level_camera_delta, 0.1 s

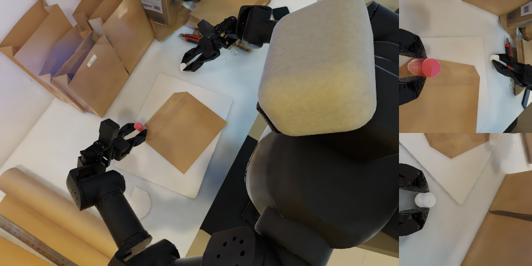R -64 928 563, -75 62 -23, -30 0 95, 24. L -216 884 276, 44 64 64, 82 0 -57, 27. Camera 949, 0 96 28, 100 0 0

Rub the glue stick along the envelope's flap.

R503503499500500499527 L500500500500500500473
